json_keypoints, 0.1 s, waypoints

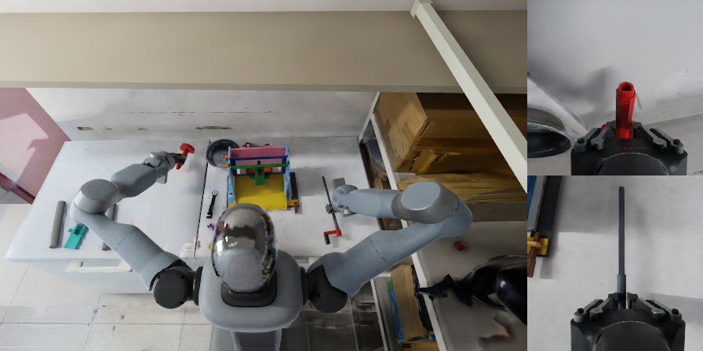R 386 -343 59, 29 -6 -95, 12 -99 10, 14. L 710 384 58, 74 -11 -67, 24 96 11, 22. Camera -174 -43 1177, 56 1 -83, 1 -100 -1
{"right": {"points": [351.1, -335.9, 173.4, 384.0, -326.0, 57.1, 388.0, -359.8, 60.5]}, "left": {"points": [622.1, 397.7, 138.0, 715.5, 404.4, 60.1, 705.3, 363.9, 55.7]}}

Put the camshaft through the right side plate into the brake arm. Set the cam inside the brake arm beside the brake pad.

{"right": {"points": [353.7, -337.5, 185.6, 394.2, -338.2, 72.2, 397.8, -357.6, 75.4]}, "left": {"points": [592.4, 378.8, 148.1, 683.1, 373.6, 69.0, 677.9, 354.4, 66.8]}}
